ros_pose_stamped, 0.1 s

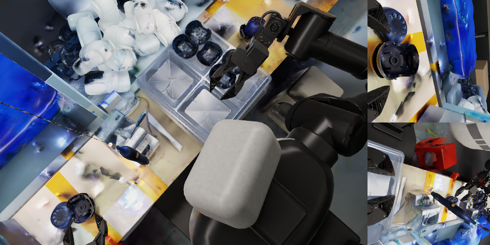R 249 -203 291, 2 76 -65, 97 13 18, 35. L 321 416 83, 81 -27 -52, -33 -94 -2, 92. Camera 161 48 1112, 12 -13 -98, -74 -68 0
right_pose: {position: {x: 0.2490, y: -0.2030, z: 0.2909}, orientation: {x: -0.568, y: -0.709, z: -0.332, w: 0.253}}
right_gripper: {position: 0.0352}
left_pose: {position: {x: 0.3209, y: 0.4157, z: 0.0826}, orientation: {x: 0.857, y: -0.150, z: 0.487, w: 0.074}}
left_gripper: {position: 0.0923}

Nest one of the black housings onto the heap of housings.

right_pose: {position: {x: 0.2490, y: -0.2029, z: 0.2908}, orientation: {x: -0.569, y: -0.708, z: -0.332, w: 0.253}}
right_gripper: {position: 0.0360}
left_pose: {position: {x: 0.3049, y: 0.4438, z: 0.1015}, orientation: {x: 0.873, y: -0.233, z: 0.422, w: 0.073}}
left_gripper: {position: 0.0920}
